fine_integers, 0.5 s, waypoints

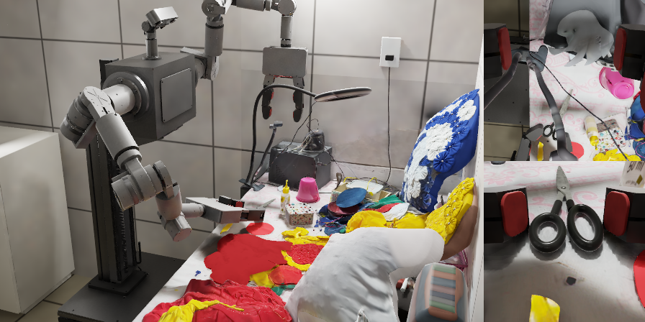R 344 73 22, 32 89 -33, 94 -34 0, 52. L 354 436 289, -1 -3 -100, 100 3 -1, 106. Camera 939 -1679 890, -32 88 -34, 94 34 0
34411,7329,2176,-17371,-12242,-12370,5223,35398,43550,28936,21759,22462,-524,10600

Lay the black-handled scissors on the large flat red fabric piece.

33805,5652,7730,-17397,-12245,-12374,4183,35399,43550,28936,21736,22472,-528,10600
